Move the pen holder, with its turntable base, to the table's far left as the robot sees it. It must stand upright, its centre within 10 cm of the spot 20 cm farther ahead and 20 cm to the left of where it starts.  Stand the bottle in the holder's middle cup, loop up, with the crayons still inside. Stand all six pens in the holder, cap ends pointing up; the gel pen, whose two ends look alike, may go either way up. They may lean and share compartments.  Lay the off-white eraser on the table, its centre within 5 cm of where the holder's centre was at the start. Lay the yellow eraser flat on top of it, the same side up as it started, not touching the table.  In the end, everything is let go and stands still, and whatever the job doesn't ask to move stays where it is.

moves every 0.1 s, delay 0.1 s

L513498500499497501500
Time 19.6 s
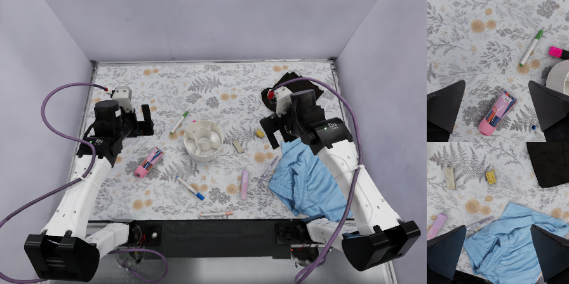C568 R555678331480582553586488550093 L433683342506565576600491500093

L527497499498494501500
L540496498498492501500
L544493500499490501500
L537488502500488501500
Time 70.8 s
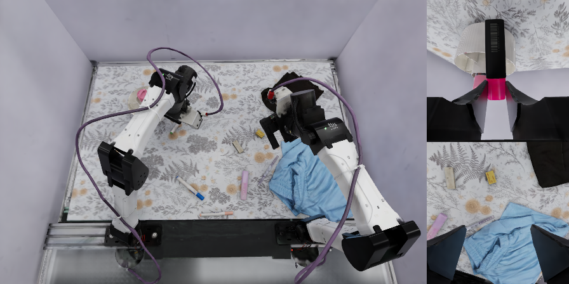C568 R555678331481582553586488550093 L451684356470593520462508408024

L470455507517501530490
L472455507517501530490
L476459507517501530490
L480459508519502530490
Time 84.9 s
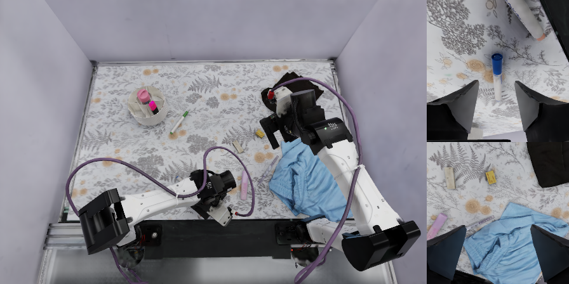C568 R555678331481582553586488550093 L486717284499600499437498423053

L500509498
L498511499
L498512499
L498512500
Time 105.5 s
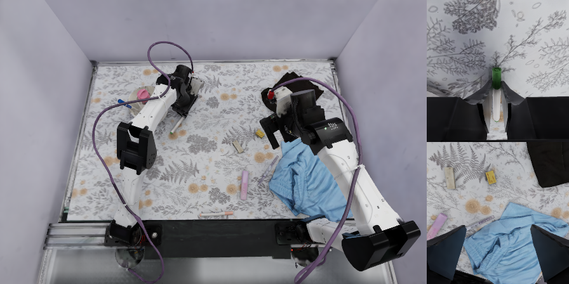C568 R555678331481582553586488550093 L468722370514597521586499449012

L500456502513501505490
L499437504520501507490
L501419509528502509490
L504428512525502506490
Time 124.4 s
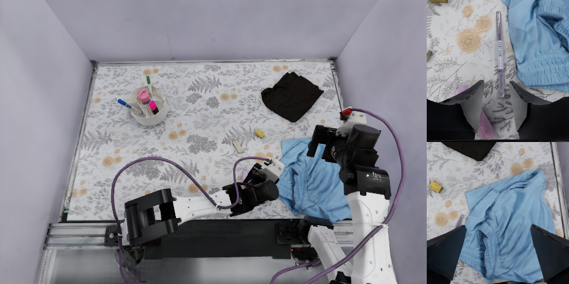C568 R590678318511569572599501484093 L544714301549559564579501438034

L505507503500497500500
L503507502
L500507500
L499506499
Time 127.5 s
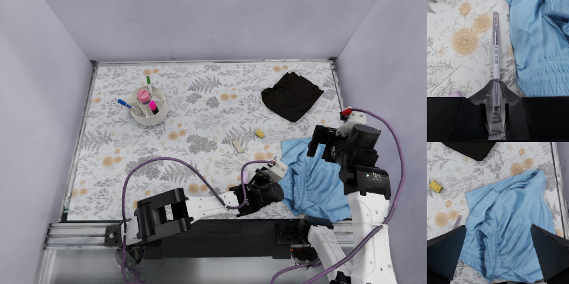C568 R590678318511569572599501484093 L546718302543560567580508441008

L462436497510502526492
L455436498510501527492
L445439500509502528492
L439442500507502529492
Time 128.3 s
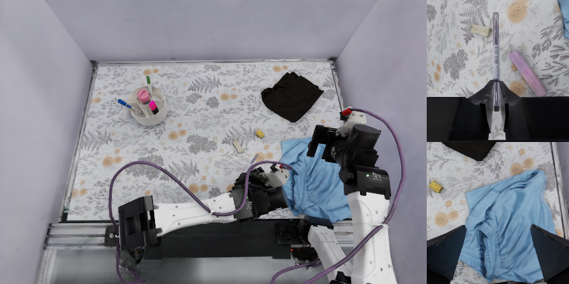C568 R590678318511569572599501484093 L524696299516568571562549439008

L448455511503502519492
L446455515503502518492
L458461513503501513492
L458462514502502513492
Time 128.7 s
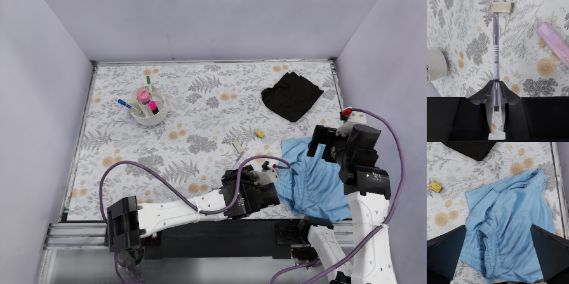C568 R590678318511569572599501484093 L510688300505571571548560437008

L456464514501502514492
L451463517500503516492
L459466514501502512492
L458466514500503512492
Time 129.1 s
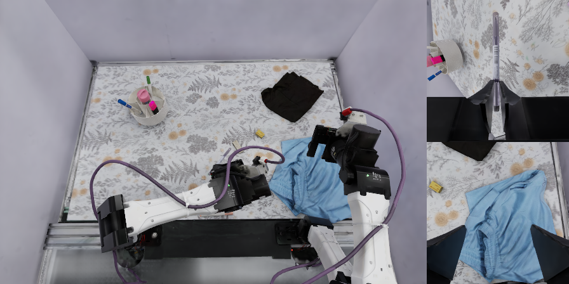C568 R590678318511569572599501484093 L501683303497572570540565435008

L458467514499503512492
L452467518498504515492
L459471515499503512492
L459472514498504512492
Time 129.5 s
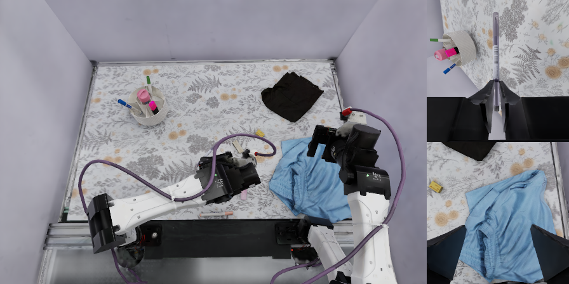C568 R590678318511569572599501484093 L491678308490572569532568434008

L459473514496505512492
L454473518495505514492
L461477514496503512492
L462477514495505512492
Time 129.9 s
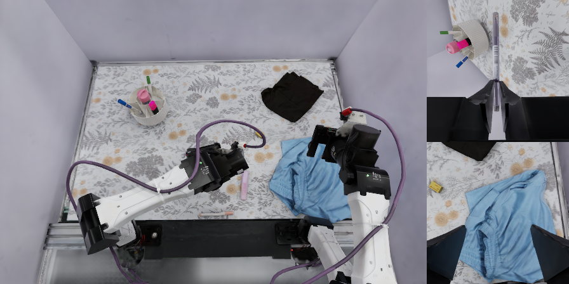C568 R590678318511569572599501484093 L478672314481572567522569431008

L463476514494506512492
L458474519493506512492
L464475515495504509492
L466474516494505509492
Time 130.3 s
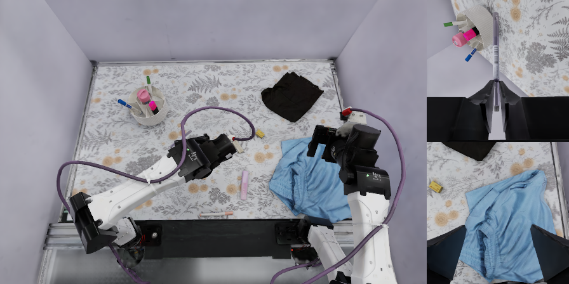C568 R590678318511569572599501484093 L470670319475573563513567427008

L467475517493507510492
L462474521492507511492
L467479517493505509492
L469480517492506510492
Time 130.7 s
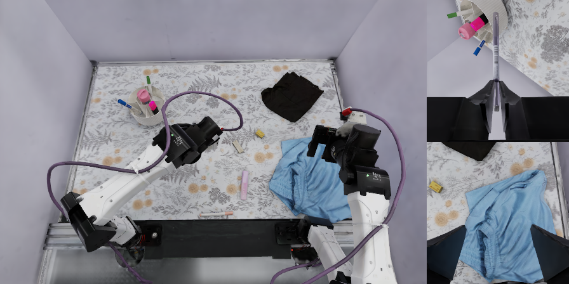C568 R590678318511569572599501484093 L460666326469574560505564423008

L471480519491508510492
L466480524489508512492
L471485519490506510492
L472488520489507511492
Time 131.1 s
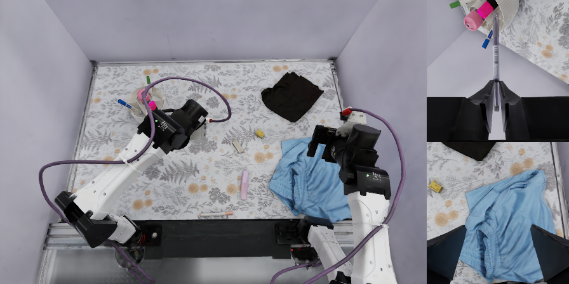C568 R590678318511569572599501484093 L449661334463574555496558419008

L473489521487508512492
L470487525486508512492
L465488529484508514492
L465489529482509515492
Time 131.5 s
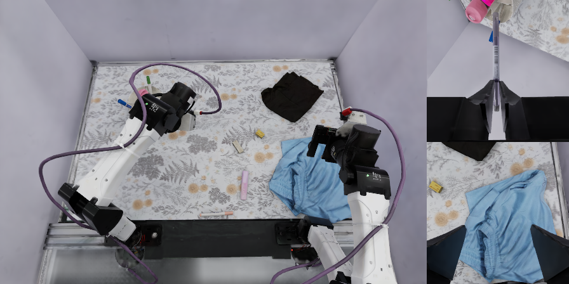C568 R590678318511569572599501484093 L443659341457575550488550414008

L474491521483509513492
L476497519484509511492
L478501516485508510492
L480501514487507508492
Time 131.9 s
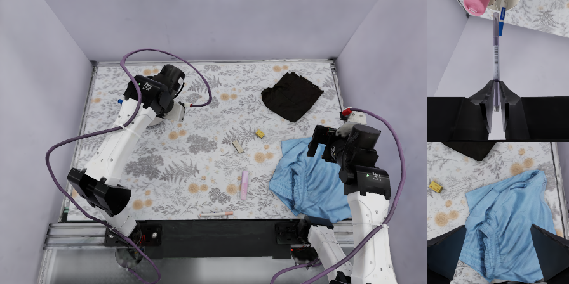C568 R590678318511569572599501484093 L435659350450576542477535409008

L485505509491505505492
L491509502494504503492
L495510497496503501492
L496510496
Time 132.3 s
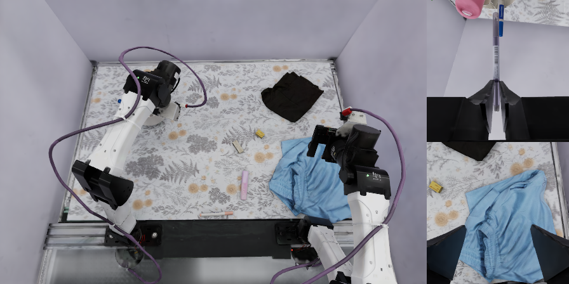C568 R590678318511569572599501484093 L432663353448577537473526407008

L496504497
L496499497
L496497496502501498492
L495496495503501497492
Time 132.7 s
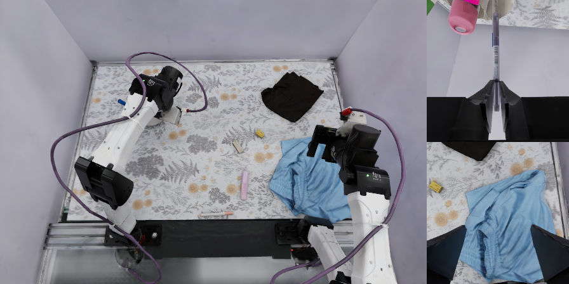C568 R590678318511569572599501484093 L432668354447577535472523407008

L495496495502501498492
L495494495502500498492
L496491496502500498492
L496491496
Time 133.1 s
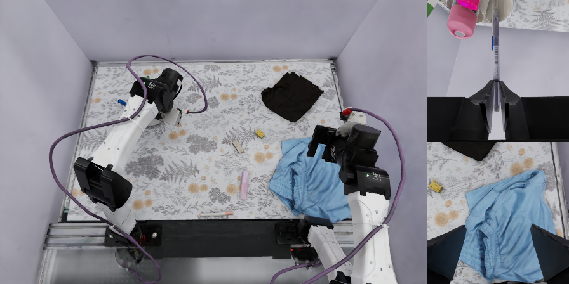C568 R590678318511569572599501484093 L432670353447577536472524407008

L495491495
L495491495
L495491495
L495492495
L496493495
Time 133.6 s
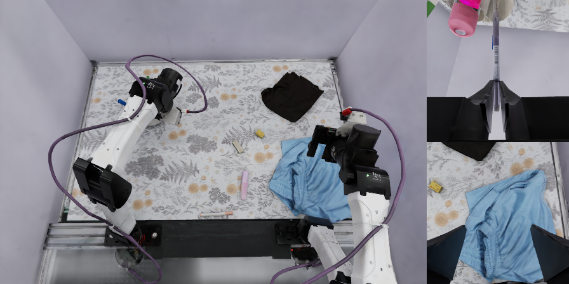C568 R590678318511569572599501484093 L432669353447577537472526407008

L498497497
L499501498
L500504499
L500504499
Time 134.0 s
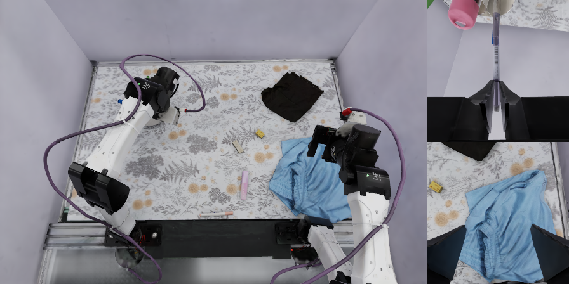C568 R590678318511569572599501484093 L431667353449577538472527408008

L500503499
L500502500
L500502500
L500502501
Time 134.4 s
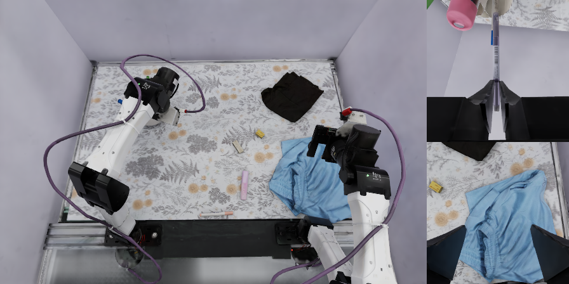C568 R590678318511569572599501484093 L431667352449577537472526408008

L500502501
L500502501
L500502501
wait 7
L501507502501500502492
L501513503501499504492
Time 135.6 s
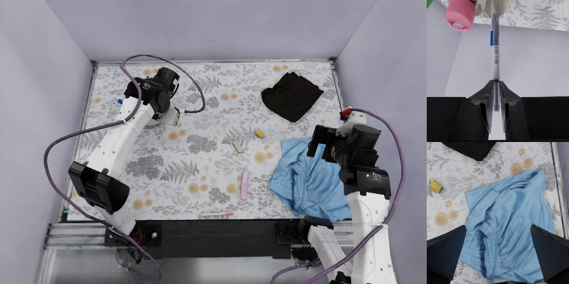C568 R590678318511569572599501484093 L431668352448577537472526407008

L501518504502499505492
L502517506504498505492
L502520506506498504492
L502522507507498503492
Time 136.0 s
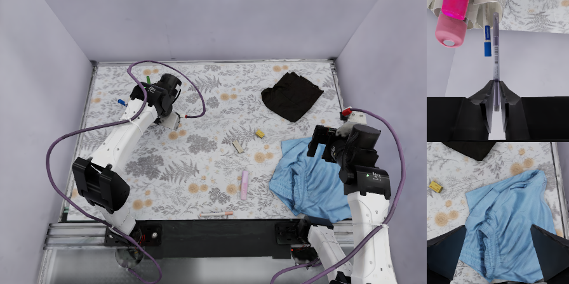C568 R590678318511569572599501484093 L430675352446577533472521406008

L504524509507499502492
L506520511507499501492
L507517512506499501492
L507512510506499501492
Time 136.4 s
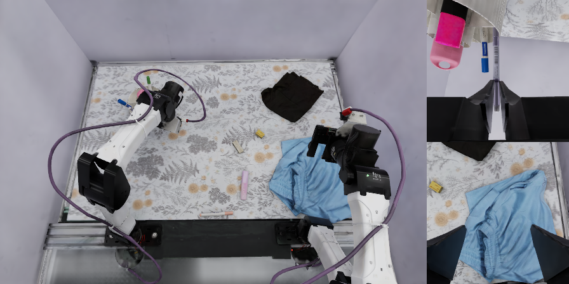C568 R590678318511569572599501484093 L430685353444576534472521406008

L507509509506500501492
L507506508506500501492
L507504508506500501492
L507504507505500501492
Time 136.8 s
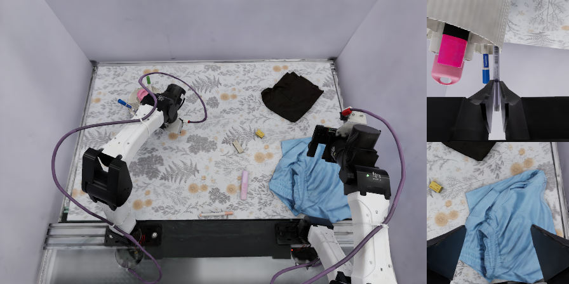C568 R590678318511569572599501484093 L431689354444576534473522406008

L506504506504500501492
L506503505504500501492
L506503505504500501492
L506502505504500501492
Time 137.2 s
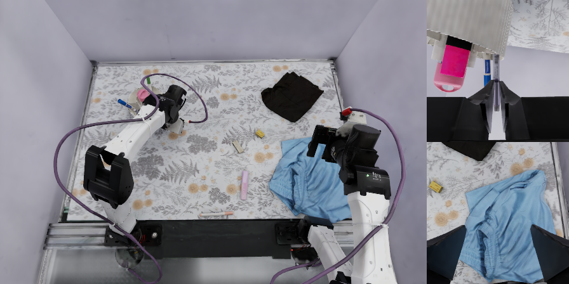C568 R590678318511569572599501484093 L431692355444576535473523407008

L506501504504500501492
L507501503503500501492
L507501503503500500492
L507501502
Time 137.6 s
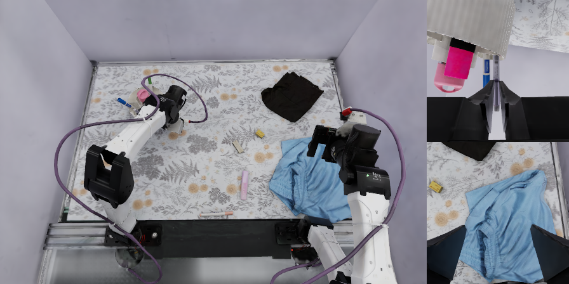C568 R590678318511569572599501484093 L431692356443574535473523407008

L507501502
L507501502
L505501501
L502500501
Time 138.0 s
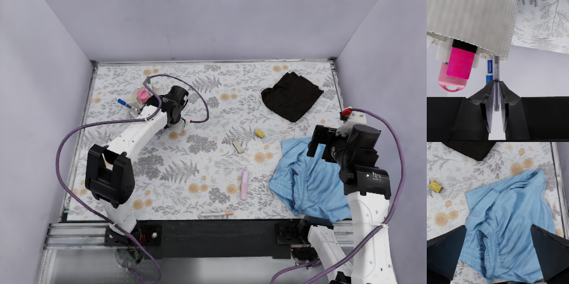C568 R590678318511569572599501484093 L432692356443574537472525407008

hold
hold
hold
L499500500500500500529
L499500500500500500529
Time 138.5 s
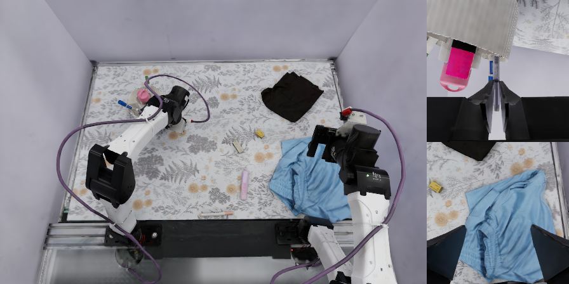C568 R590678318511569572599501484093 L433692356443574537472526407009

L499500500500500500526
hold
hold
hold
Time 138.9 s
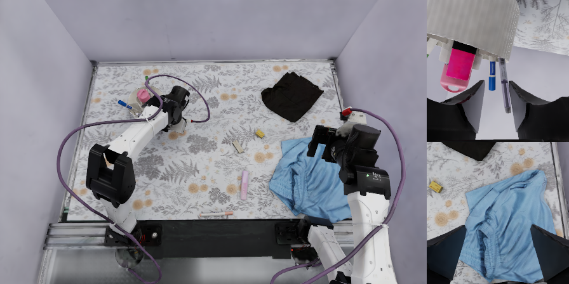C568 R590678318511569572599501484093 L433693357443574537472526407036

hold
L506488494
L512476489
L519463482
L526450478
L529459471
